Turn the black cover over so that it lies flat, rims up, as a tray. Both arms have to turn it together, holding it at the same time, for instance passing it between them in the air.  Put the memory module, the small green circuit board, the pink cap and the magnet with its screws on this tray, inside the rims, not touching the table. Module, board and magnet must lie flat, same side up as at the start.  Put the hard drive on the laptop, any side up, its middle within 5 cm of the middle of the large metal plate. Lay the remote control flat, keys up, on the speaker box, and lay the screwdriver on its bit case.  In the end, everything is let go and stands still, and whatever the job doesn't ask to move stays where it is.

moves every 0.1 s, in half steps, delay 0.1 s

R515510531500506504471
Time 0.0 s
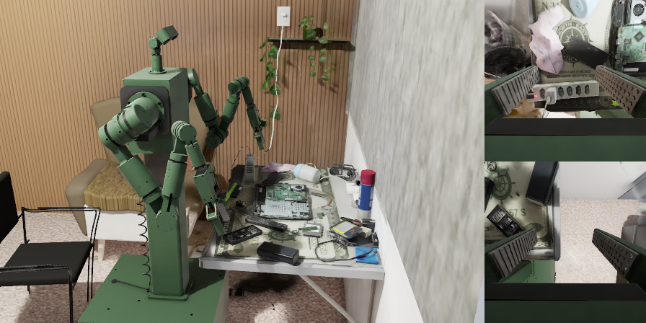C520 R485684590532595498488502401087e438672589 L525685804528596496490498400087e470668814

R530520561503510508471
R545530590503512512480
R553536607503516514500e530492559
R554536613503518514506e530486561
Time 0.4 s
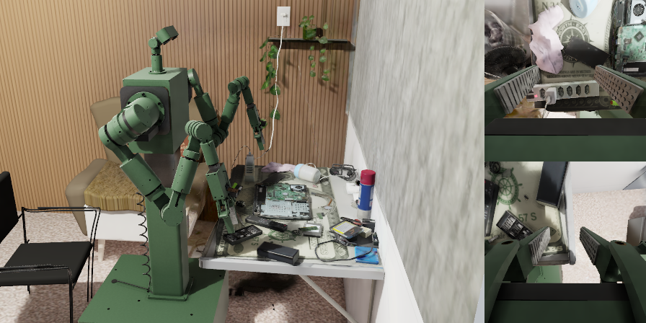C520 R492688602527596497480502402052e441672596 L525685804528596496490498400086e470668814

R555536611503518514500
R556536613505516514500
R554536613503516514500
R553536611503518514500
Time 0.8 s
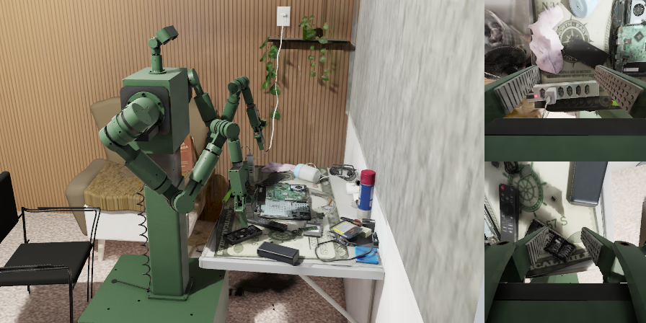C520 R506698630515599497465503407056e449667613 L525685804528596496490498400086e470668814

R555536611503518514500
R553536607503516514500
R551538607503516514500
R536532575503512510500
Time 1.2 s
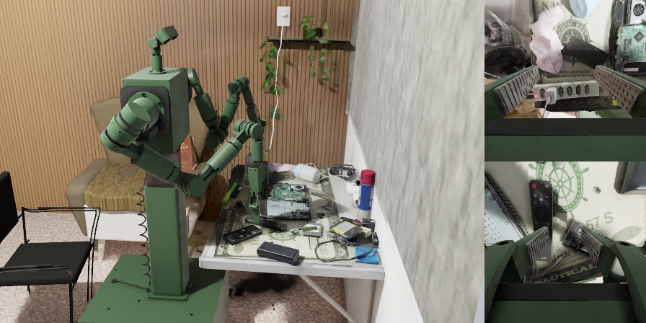C520 R518706654504600499452501412056e457658627 L525685804528596496490498400086e470668814

R523528546503506506500
R510516521
R500502504
hold
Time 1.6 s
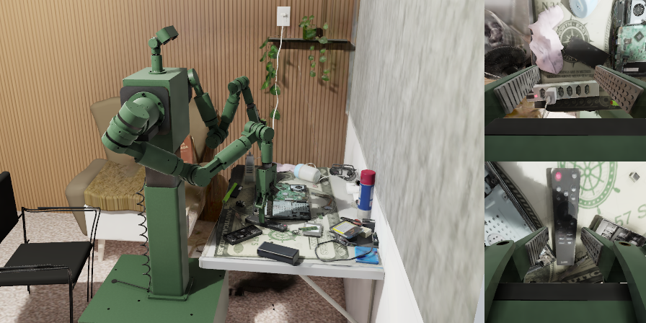C520 R522711663500600500448500414056e461652632 L525685804528596496490498400086e470668814

hold
R502512498
R502524496
R500524496
R500522498
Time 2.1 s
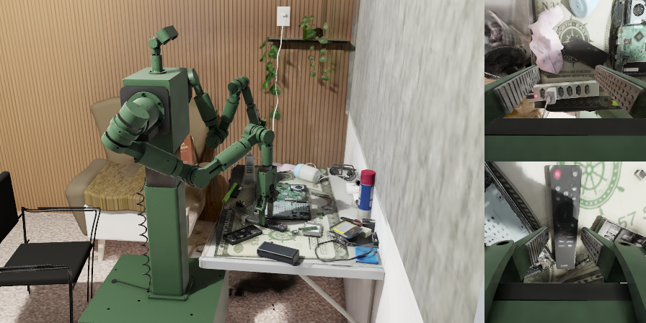C520 R523714663500600500448500415056e460653631 L525685804528596496490498400086e470668814

R500512498498498500494
R498502498498498500494e505500489
R500500500500500500494e505500489
R502500498500500500487
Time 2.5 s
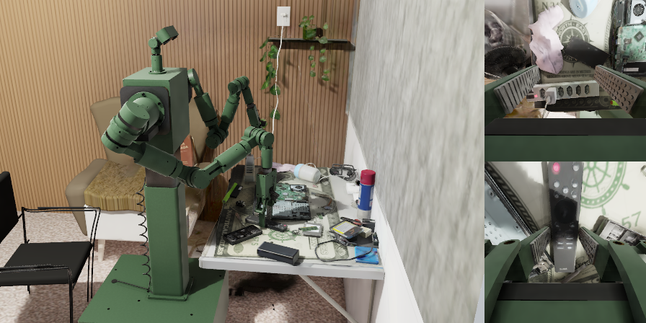C520 R522716663500600500449500414049e460654630 L525685804528596496490498400086e470668814

R500500500500500500487
R500500500500500500487
R500500500500500500487
R500500500500500500494
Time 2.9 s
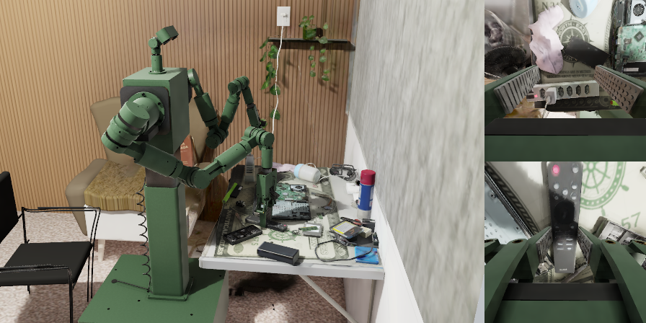C520 R523716662500600500448500414041e460654630 L525685804528596496490498400086e470668814

R500500500500500500494
R500500500500500500494
R500500500500500500504
hold
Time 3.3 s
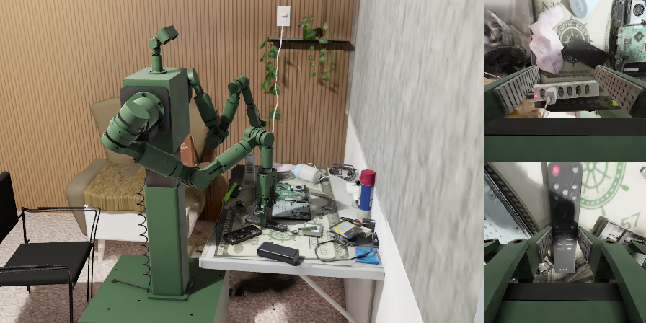C520 R523716662500600500448500414041e461654630 L525685804528596496490498400086e470668814

hold
R501470492
R502438484
R511434445500498498500
R517444406
R519470384500498500500
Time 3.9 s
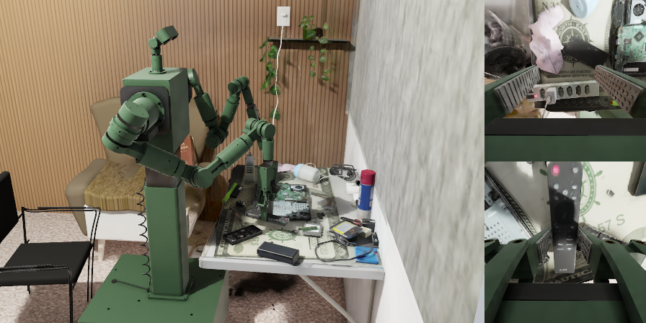C520 R524705653500600499449499414041e464652625 L525685804528596496490498400086e470668814

R520490375502496500500
R520498373500496500500
R518500374
R518502376500498500500
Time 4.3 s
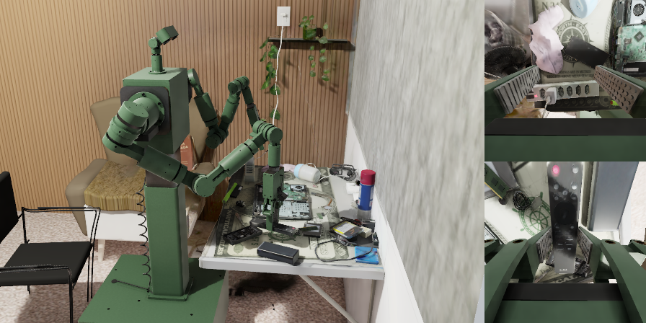C520 R527702627500600500452500412041e466653610 L525685804528596496490498400086e470668814

R516504382
R512512414500498500500
R507518447
R503510474
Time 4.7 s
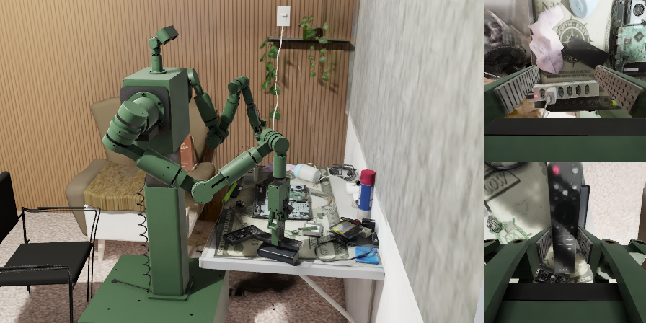C520 R531704606500600500454500411041e466653598 L525685804528596496490498400086e470668814

R499502494
hold
hold
hold
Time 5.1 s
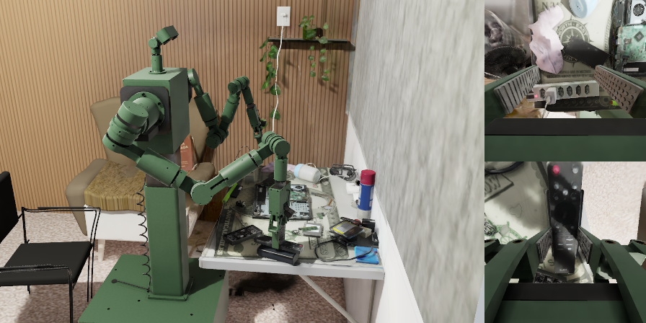C520 R531705604500600500454500411041e466653596 L525685804528596496490498400086e470668814

R502510500
R504518498
R502512498500500500516
R500504498500500500516
R500500500500500500513
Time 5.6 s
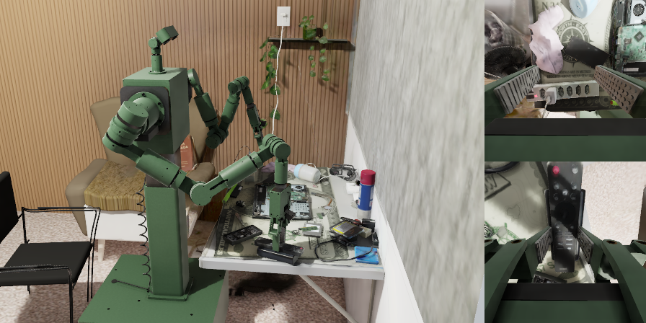C520 R531707604500600500454500411048e465654596 L525685804528596496490498400086e470668814

hold
hold
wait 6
R493478513500504500500
R486456525500508500500
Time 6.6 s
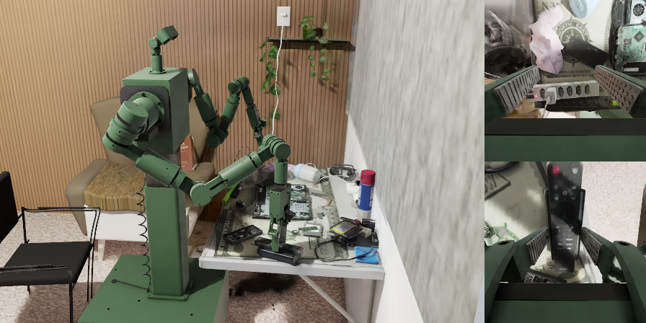C520 R531707604500600500454500411055e465654596 L525685804528596496490498400086e470668814

R470464565500520498494
R455482597500530498494
R448494608500532500487
R449498610500534500487
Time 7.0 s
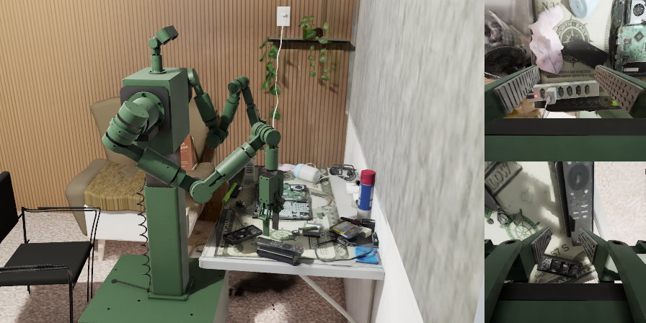C520 R523700619500600499438500422047e464656607 L525685804528596496490498400086e470668814

R447498614502532500487
R447498612502532500487
R447500610500532500491
R447500610500532502495
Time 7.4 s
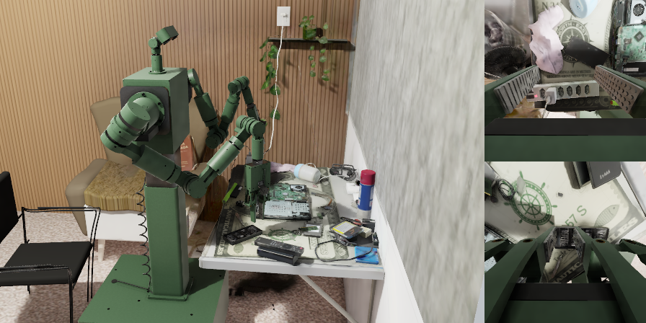C520 R512699643501600499419500441026e456659626 L525685804528596496490498400086e470668814

R445502610502532502500
R446506608502532500500
R455530591500526500500e459508534
R465554570500520500500e467516507
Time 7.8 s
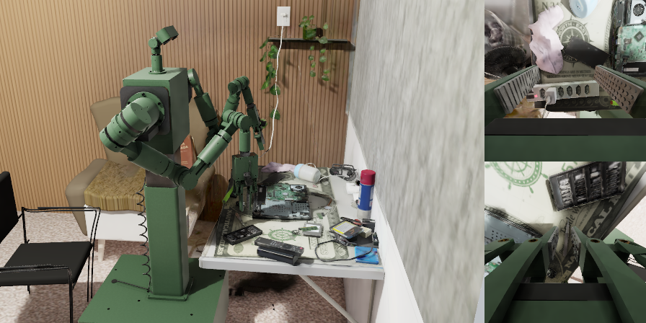C520 R501701666500600500407500463023e447659641 L525685804528596496490498400086e470668814

R479554536498512500500
R489546511
R496526502
R498508500e505504485
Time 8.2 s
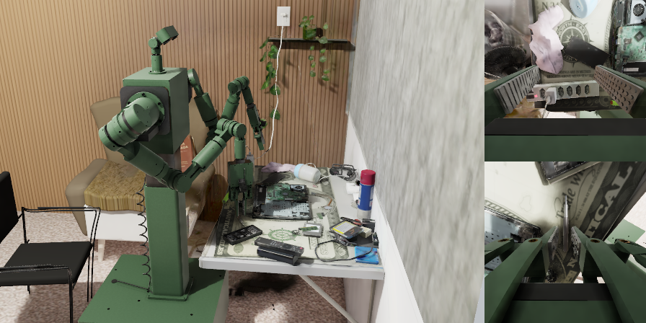C520 R497711673500600500405500470023e442662641 L525685804528596496490498400086e470668814

Re509502487
hold
hold
hold
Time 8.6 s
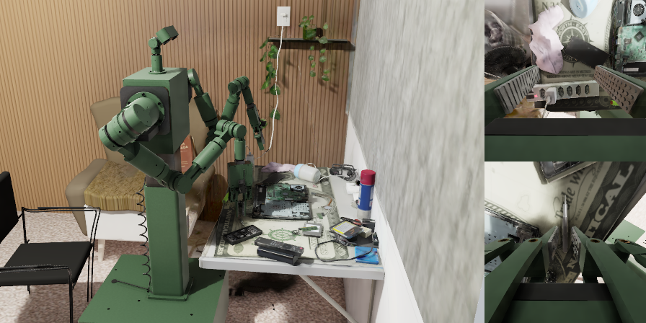C520 R497712673500600499405500470023e442662640 L525685804528596496490498400086e470668814

hold
hold
R498516500
R498534502
R498522500
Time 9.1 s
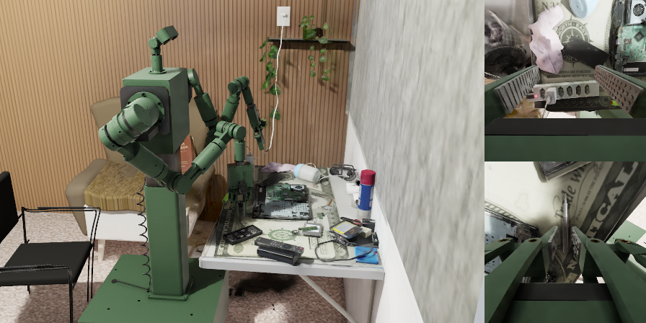C520 R497714674500600500405500470023e442663639 L525685804528596496490498400086e470668814

R498506498e505504487
Re507502489
hold
hold
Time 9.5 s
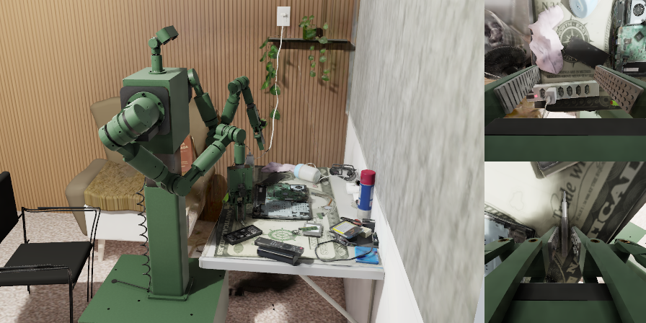C520 R497716674500600499405500470023e442664638 L525685804528596496490498400086e470668814

hold
R500502500
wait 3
R500506500
R500506500
R500504500500498500495
R500504500500498500495
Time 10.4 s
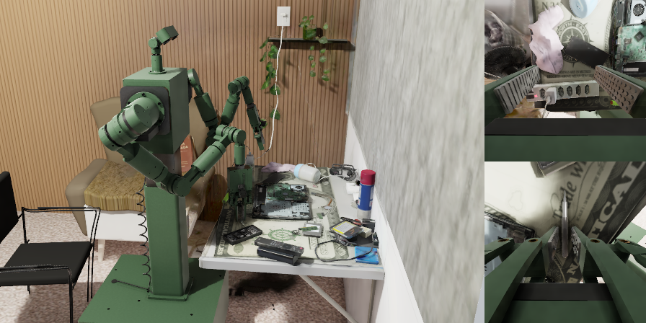C520 R497717674500600499405500470022e442664637 L525685804528596496490498400086e470668814

R500502500500500500495
R500502500500502500490
R498500500500500500491
R500500500500500500493
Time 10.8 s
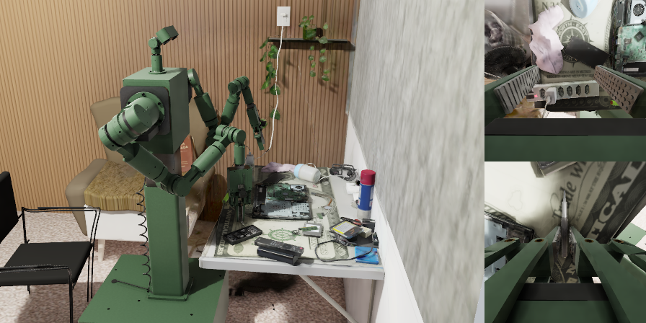C520 R497717674500600499405500469012e441664637 L525685804528596496490498400086e470668814

R500498500500500500495
R500500500500500500495
R500500500500500500495
R500500500500500500505
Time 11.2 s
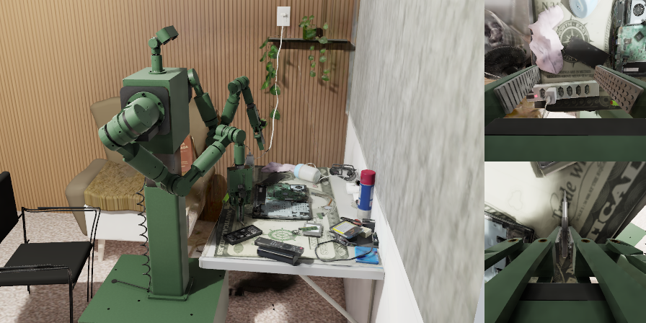C520 R497717674500600499405500469010e441664637 L525685804528596496490498400086e470668814

hold
R500502500
R500504500
hold
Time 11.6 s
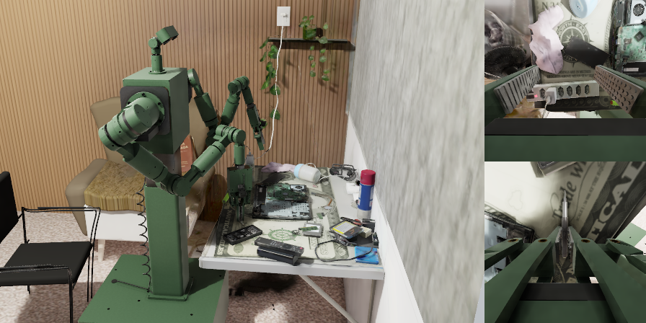C520 R497717674500600499405500469010e442664638 L525685804528596496490498400086e470668814

hold
R500500500
hold
R501474488500512500500
R502448478500524500500
R507454451502556500500
R512468422502584500500e508506479
R512484416500590500500e505512471
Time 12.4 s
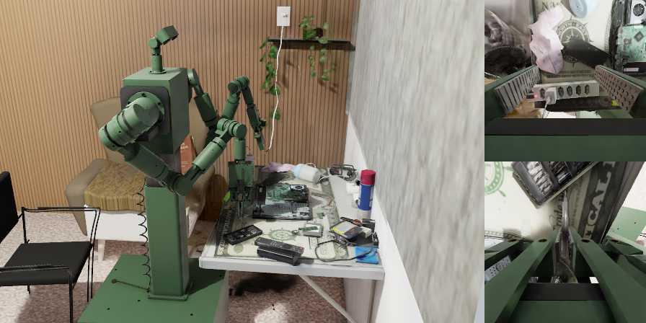C520 R497708665500600500400500502010e443664638 L525685804528596496490498400086e470668814

R511496412500590500500
R508504421500582500500
R509508427500578500500
R505514449500554500500
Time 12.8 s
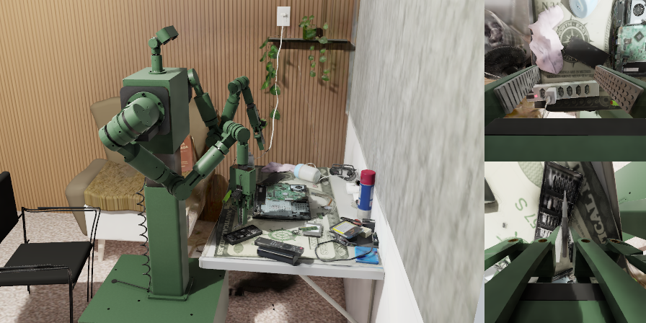C520 R500708647500600500423500564010e443666634 L525685804528596496490498400086e470668814

R503518468500532500500e496512476
R500512484500516500500e500508480
R501504494
hold
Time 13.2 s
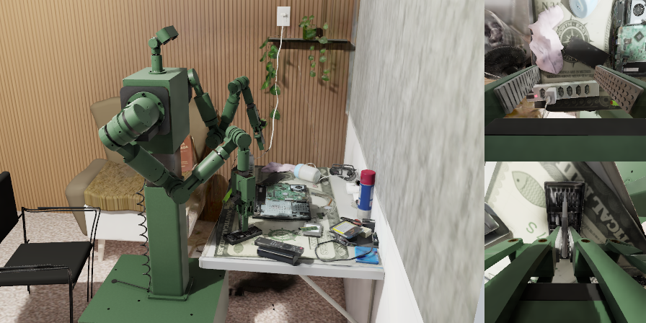C520 R500710640500600500439500579010e442668631 L525685804528596496490498400086e470668814

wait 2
R502510502
R502518504
R500512502500500500514
R500502500500500500514
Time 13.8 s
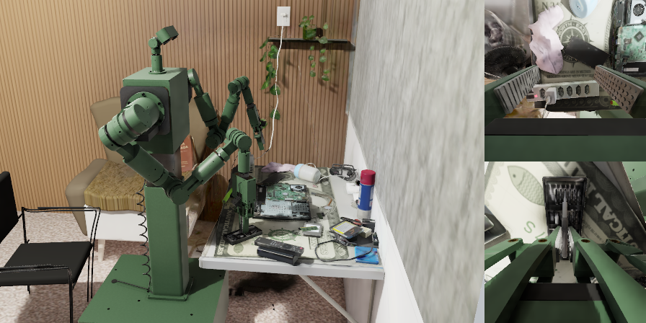C520 R501712641500600500439500579010e441668630 L525685804528596496490498400086e470668814

R500500500500500500512
hold
hold
hold
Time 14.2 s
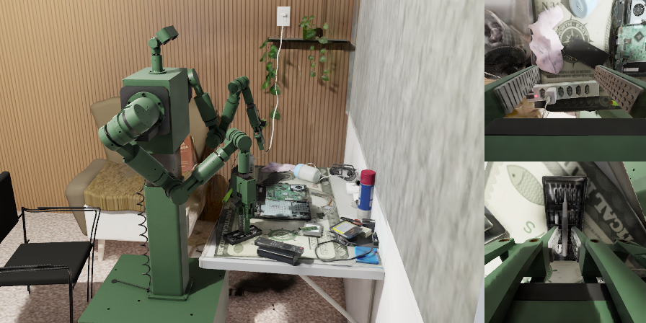C520 R501712641500600500439500579022e442668630 L525685804528596496490498400086e470668813

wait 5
R504480496500484500500 L507514489498482504488
R507458493500466500500 L516528478495464509488
R515450488500438500500 L524546463491444515490
R521448484500416500500 L531560453490426517500
R522450480500412498500 L533566446488422519500
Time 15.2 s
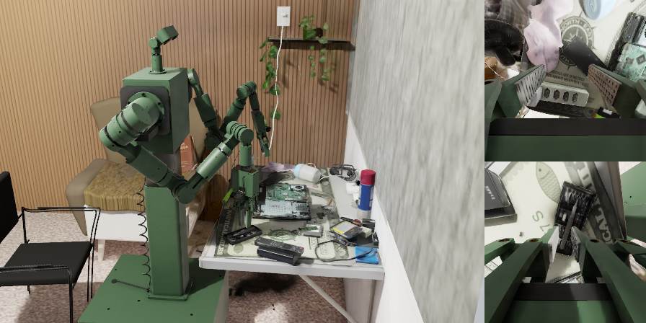C520 R503704639499600500414499551022e448665626 L530693798521598500526494404071e471668805

R522454480502412498500 L531566447488422519500
R520458480500414500500 L529566451490430517500
R520458482500414498500 L526566457490438517500
R521462484500420498500 L515552472493460511500
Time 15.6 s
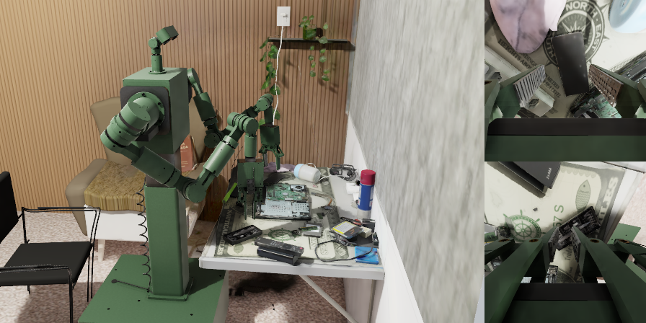C520 R507694636499600501401500484022e458660616 L537708787507600499575494435072e471666790

R519468484500428500500 L507540485496480504500
R513478487500448500500 L501522494498490502500
R509484491500466498500 L500504498
R504492496500484500500
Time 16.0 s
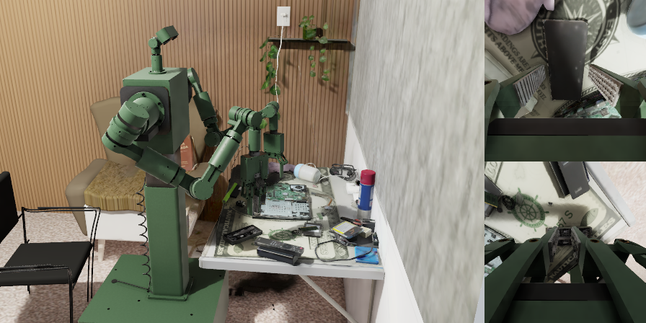C520 R510688633500600501420500440022e464655609 L539715784504600498585496447072e471665786

hold
hold
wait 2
L500516504
L503530506
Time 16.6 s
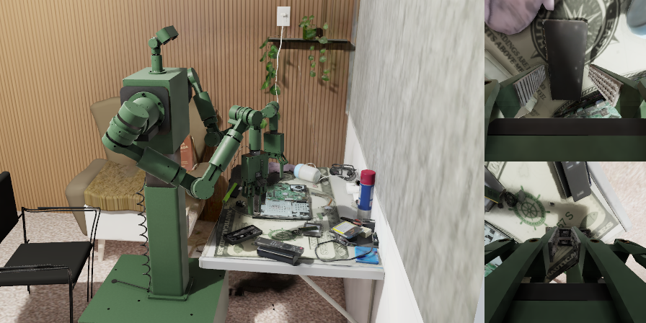C520 R510688633499600501422500437022e465654608 L539715784504600497585495447072e471665786

L498520504
L498506502
hold
hold
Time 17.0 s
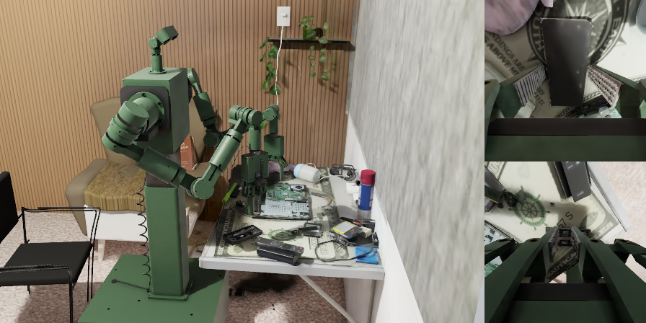C520 R510688633499600501422500437022e465654608 L539718785504600498585496447072e470666787

hold
hold
hold
hold
hold
hold
L500502500
L500504500
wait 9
L500500500500500500495
L500500500500502500495
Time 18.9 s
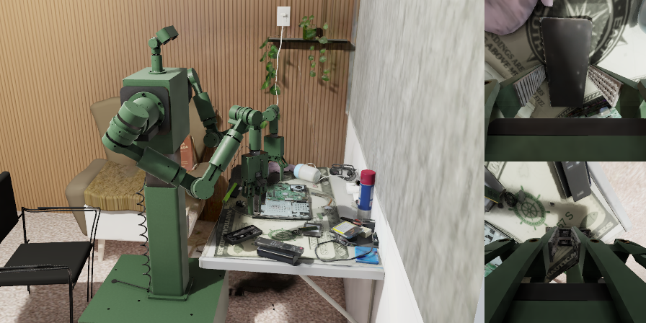C520 R510688633499600501422500437022e465654608 L539719785504600498585496447072e470666787

L500500500500502500495
L500500500500500500491
L500500500500500500495
L500500500500500500495
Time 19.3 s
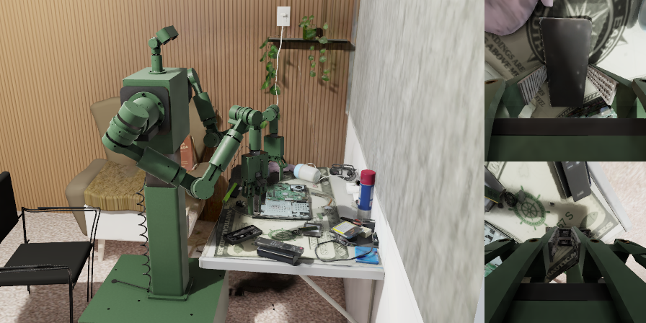C520 R510688633499600501422500437022e465654608 L539719785504600498584496447067e470666787

L500498500500500500495
L500466500500500500506
L500434500
L498408476488506497500
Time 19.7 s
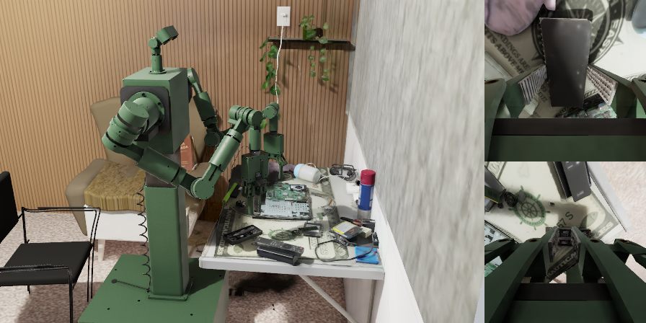C520 R510688633499600501422500437022e465654608 L538716785503600498585496447067e471665787

L492392457477512494500
L492422457477510492500
L492458459477510494500
R500492518512498497540 L490468459478510496500
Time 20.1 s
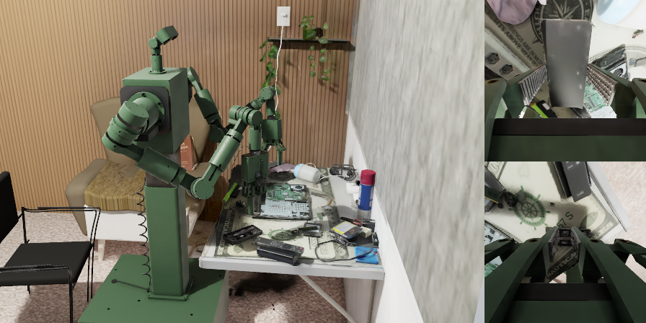C520 R510688633499600501422500437022e465654609 L536696777506598482580485442067e476659783

R500484538523498494540 L490466459478510496500
R499478552531498493540 L488468459480510496500
R498474562537496490531 L490470461479510494500
R499472566541496490519e478522498 L490472461477510494500
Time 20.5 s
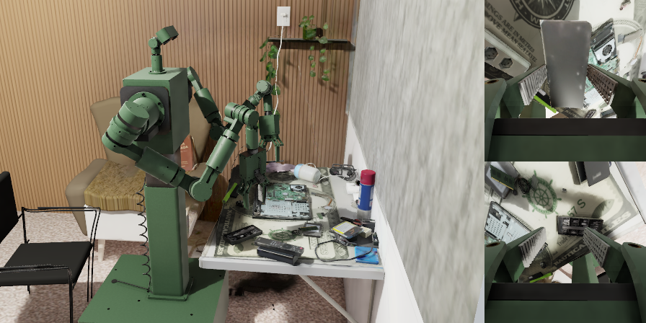C520 R510684642504598520424516437068e463657610 L533689768506594465575473440067e476657779

R499468572547496489510e474526503 L488470461478510496500
R499466572547496489500 L488470461480510496500
R497466575547496489500 L488470461480510496500
R497468573545496489500 L488472463480510496500
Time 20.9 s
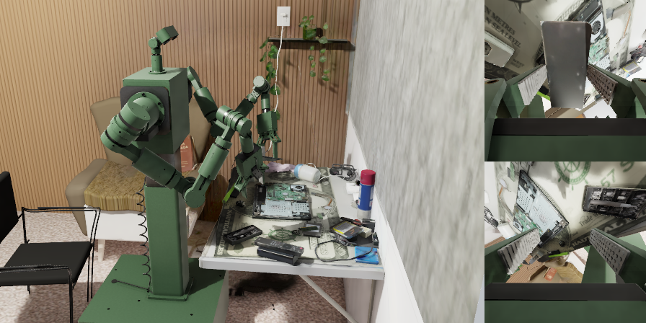C520 R510676658511584553429544445082e456663612 L531683759506586450569460440067e476656776

R497468573545496489500 L490472463480510496500e498502500
R497468573547496491500 L488472461480510496500e496504502
R495470571545494491500 L488474465480508496500
R495468573545496489500 L488472463480508496500
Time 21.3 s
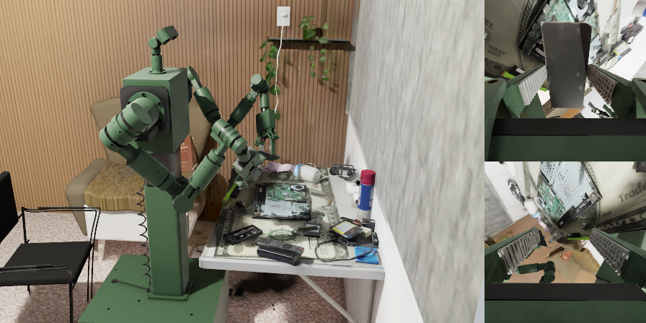C520 R510668674515559580435566463082e446669617 L528677751504577436564449442067e476655775

R495468573547496489500 L488472463481510496500
R495470571547494491500 L488472463480510496500
R497472571545496491500 L488472463480510496500e492508505
R497474573545496489500 L488472465480510496500e493512509
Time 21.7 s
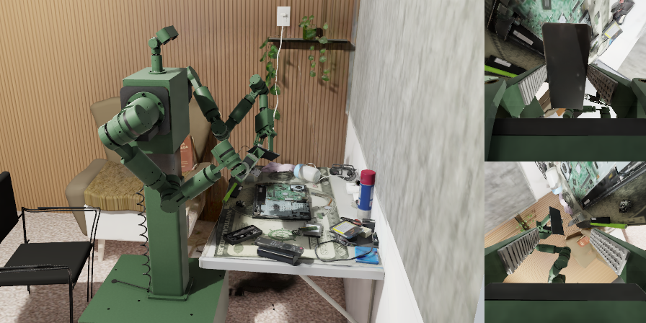C520 R510661690515525596442581488082e434673626 L525671742501566425558438447067e475654772

R497476575547496491500 L486474465480508496500
R501482572545496491500 L486472463480508496500
R501486570543496492500e487498513 L486472463480510496500
R500490562537496492500e500500500 L488472463481510496500e491514509
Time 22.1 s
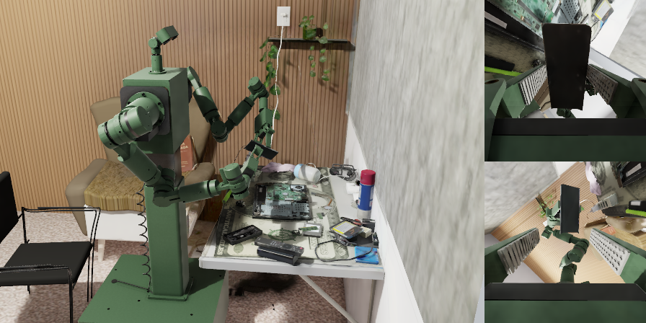C520 R510656704513494599449585512082e426673635 L523665735498555416553430453067e473655771

R501496554533496493500 L488472463481510496500e489518513
R502494542526496495500 L487476467480510496500
R503496532520496498500 L486474465480510496500
R502498516510498499500 L492486479490504499500
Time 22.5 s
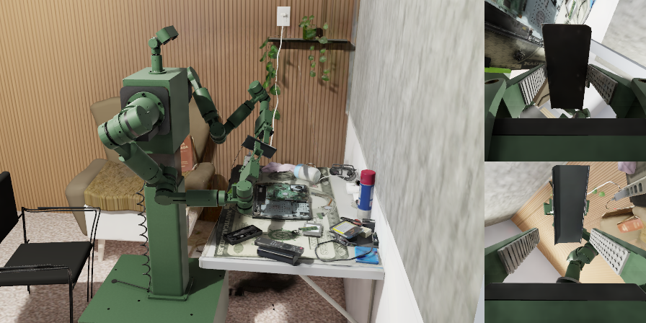C520 R510654717509466594453581534082e428672637 L520658726492540409547420462067e471657772

R500500504e499504492 L497496494e497506506
Re497504490 Le499506510
hold
hold
